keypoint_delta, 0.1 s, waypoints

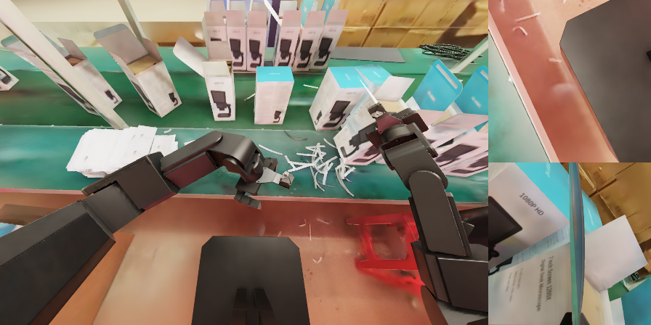R 401 318 343, 26 18 95, 57 -82 0, 2. L 57 437 154, 42 88 -22, -46 0 -89, 99. Base. Camera 600, -1 86 50, 100 1 0

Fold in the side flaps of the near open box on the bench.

R496506500503496500497504500 L499501501503497498503498497 B500500500
